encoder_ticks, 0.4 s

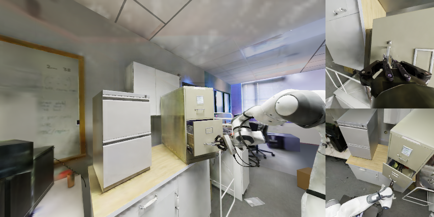R joints 0 -9 -45 -134 92 142 -30, 517 -364 221, 93 2 -36, 37 -3 93, 13. Camera 49 521 540, 81 -59 2, -59 -81 -3
2044,1942,1539,527,3094,3661,1711,13

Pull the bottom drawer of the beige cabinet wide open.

1815,1607,1567,275,2783,3644,1771,0
